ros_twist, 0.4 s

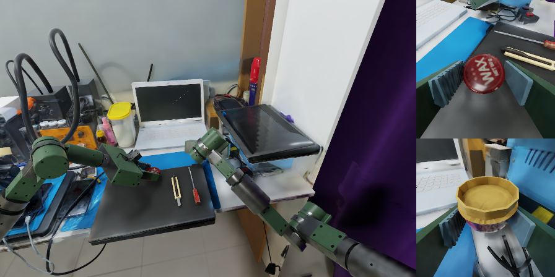R 797 -168 45, 81 -35 -47, -39 -92 1, 53. L 651 76 71, 34 -66 -67, -88 -47 0, 56. Base. Head -12 33. Camera 133 -12 510, 83 -17 -54, -20 -98 -1

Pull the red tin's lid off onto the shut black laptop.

right_twist: {linear: {x: 0.010, y: -0.014, z: -0.042}, angular: {x: 0.00, y: -0.03, z: 0.01}}
right_gripper: {position: 0.012}
left_twist: {linear: {x: -0.001, y: -0.005, z: -0.027}, angular: {x: -0.02, y: -0.03, z: 0.02}}
left_gripper: {position: 0.015}
cmd_vel: {linear: {x: 0.000, y: 0.000}, angular: {z: 0.000}}
head: {pan: 0.00, tilt: 0.00}
